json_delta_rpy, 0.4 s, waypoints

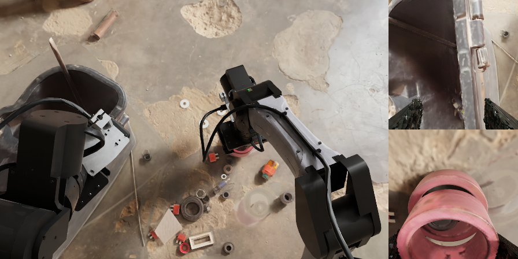R 345 -173 48, -3 -1 -100, 12 -99 0, 69. L 303 146 342, 56 4 -83, -68 -56 -48, 53. Camera 130 -11 877, 31 -6 -95, -20 -98 0

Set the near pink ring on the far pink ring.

{"right": {"position": {"x": 7.0, "y": 2.1, "z": -2.2}, "rotation": {"roll": 0.4, "pitch": -2.0, "yaw": 0.0}, "grip": 0.61}, "left": {"position": {"x": -8.5, "y": -15.3, "z": 4.2}, "rotation": {"roll": -2.7, "pitch": -0.8, "yaw": -1.2}}}
